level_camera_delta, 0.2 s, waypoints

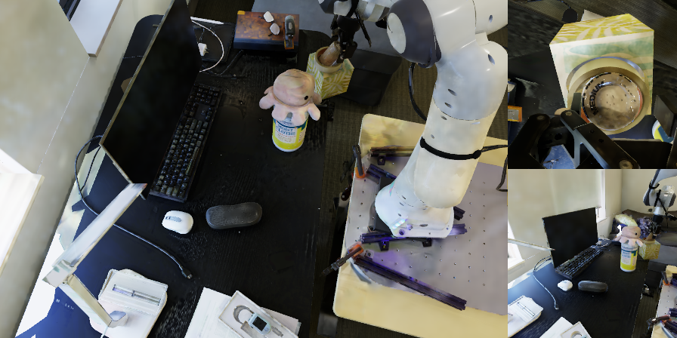R 254 983 899, -15 99 -4, 20 -1 -98, 74. Camera 1161, -1 90 44, 100 1 0

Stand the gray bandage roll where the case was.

R501501508501500499460
